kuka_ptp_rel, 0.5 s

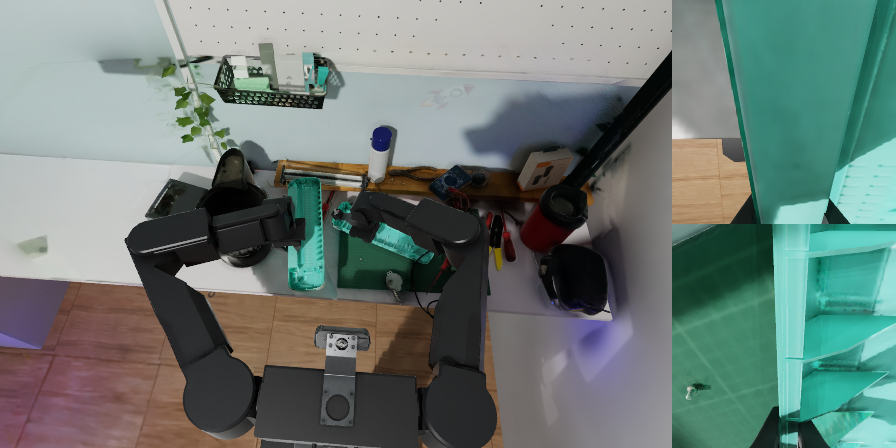R joints -86 10 116 -61 -92 19 72, 516 -61 33, -7 -13 -99, 93 -36 -2, 8. L joints 86 -37 -88 108 115 75 -70, 410 147 151, -10 -14 -98, 9 -99 13, 25. Camera -86 2 1149, 50 3 -86, 6 -100 0

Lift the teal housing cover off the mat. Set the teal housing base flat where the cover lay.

R: PTP_REL {A1 -1.73, A2 0.93, A3 -0.74, A4 -6.91, A5 2.61, A6 1.38, A7 -3.25}
R: GRIP(0.0)
L: PTP_REL {A1 -2.82, A2 -12.10, A3 12.91, A4 8.86, A5 1.10, A6 -11.05, A7 6.97}
L: GRIP(0.0)
